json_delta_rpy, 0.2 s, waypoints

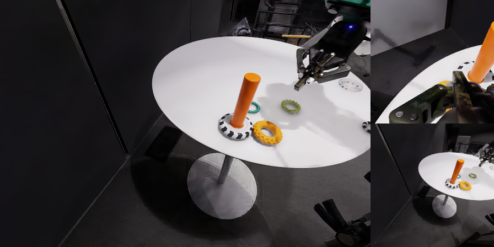R 515 104 176, -17 79 -59, 98 20 -1, 0. Camera 294 519 431, 62 -29 -73, -42 -91 0

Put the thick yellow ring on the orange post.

{"arm": {"position": {"x": 3.3, "y": 4.2, "z": -27.2}, "rotation": {"roll": -2.2, "pitch": -1.1, "yaw": -0.1}}}
